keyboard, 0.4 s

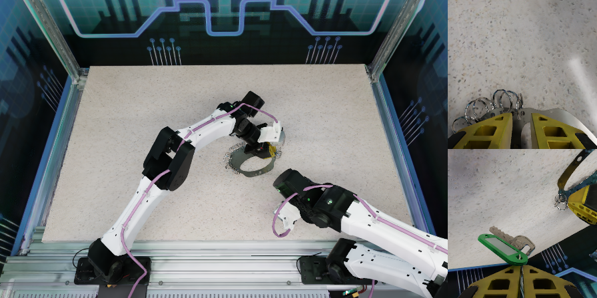R 213 824 365, 12 74 66, -77 -36 54, 3. L 150 922 526, 68 70 -20, -27 -1 -96, 16. Camera 953, -1 86 50, 100 1 0

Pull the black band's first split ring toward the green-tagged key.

R> x3 L> f1
